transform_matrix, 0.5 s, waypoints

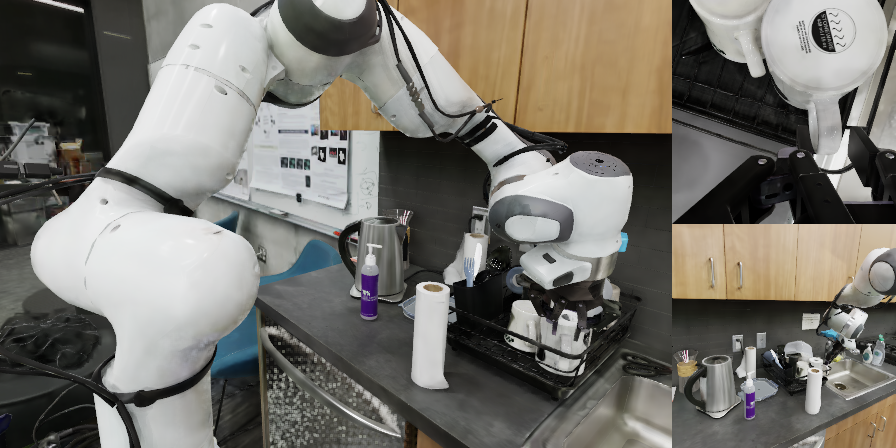R 635 -211 159, 39 13 -91, 24 -97 -3, 31. Camera -104 -398 517, 66 71 -24, 73 -68 0
matrix: 0.888 0.241 0.392 0.635 0.207 -0.970 0.129 -0.211 0.412 -0.034 -0.911 0.159; gripper: 0.031

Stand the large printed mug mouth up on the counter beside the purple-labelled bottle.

matrix: 0.878 0.253 0.407 0.649 0.230 -0.968 0.105 -0.206 0.420 0.001 -0.908 0.116; gripper: 0.032
